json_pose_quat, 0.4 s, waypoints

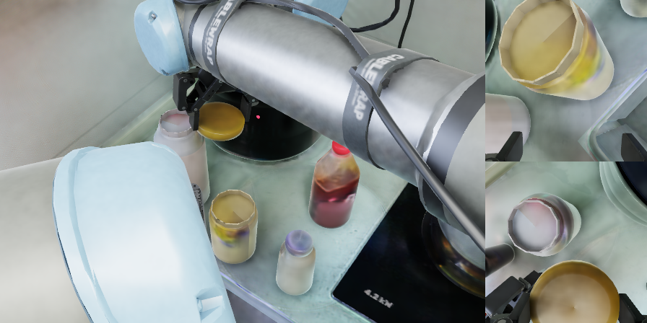R 488 10 225, -4 12 -99, 33 -93 -13, 77. L 394 70 62, 46 -31 -83, -89 -10 -45, 88. Camera -119 -4 799, 67 -2 -74, -3 -100 0
{"right": {"position": [0.488, 0.010, 0.225], "rotation": [0.063, -0.983, -0.170, 0.012], "gripper": 0.077}, "left": {"position": [0.394, 0.070, 0.062], "rotation": [0.051, -0.685, 0.668, -0.288], "gripper": 0.088}}

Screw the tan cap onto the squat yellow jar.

{"right": {"position": [0.417, -0.047, 0.180], "rotation": [0.045, -0.875, -0.481, -0.004], "gripper": 0.037}, "left": {"position": [0.391, 0.050, 0.049], "rotation": [-0.101, -0.716, 0.586, -0.366], "gripper": 0.087}}
